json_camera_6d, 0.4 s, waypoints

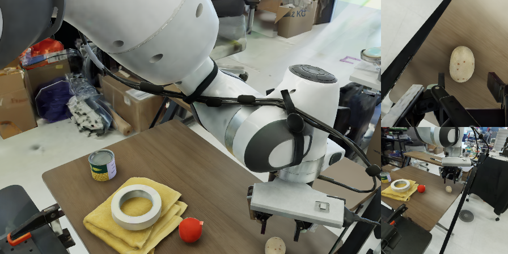R 174 206 696, 0 83 56, -96 -15 22, 58. Camera 638, 0 -83 -56
{"arm": {"position": [0.174, 0.206, 0.696], "rotation": [-0.270, 0.544, -0.795, -0.963, -0.151, 0.224], "gripper": 0.058}}

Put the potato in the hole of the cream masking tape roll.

{"arm": {"position": [0.174, 0.253, 0.729], "rotation": [-0.300, 0.538, -0.788, -0.954, -0.171, 0.247], "gripper": 0.058}}
